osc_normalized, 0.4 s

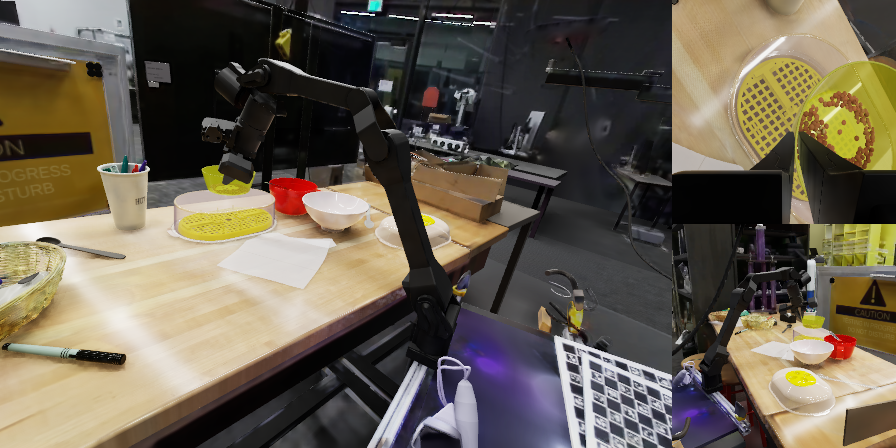R 495 20 131, 44 8 -90, 64 -73 25, 2. Camera -37 519 337, 42 -83 -37, -86 -49 13

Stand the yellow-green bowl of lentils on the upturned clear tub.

[0.010, 0.019, -0.104, -0.003, -0.003, 0.006, 1.00]
